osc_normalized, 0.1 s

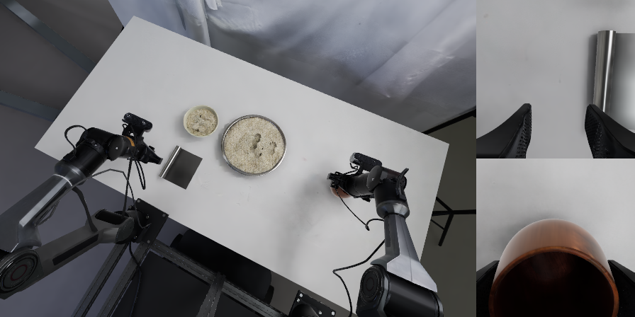R 415 -277 52, 8 0 -100, 6 -100 0, 75. L 225 355 114, 22 9 -97, 1 -100 -9, 37. Camera 168 -2 786, 24 12 -96, 44 -90 0

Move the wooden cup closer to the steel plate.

[0.003, 0.000, 0.009, 0.000, 0.000, 0.000, -0.16, 0.000, 0.000, 0.000, 0.000, 0.000, 0.000, 0.25]
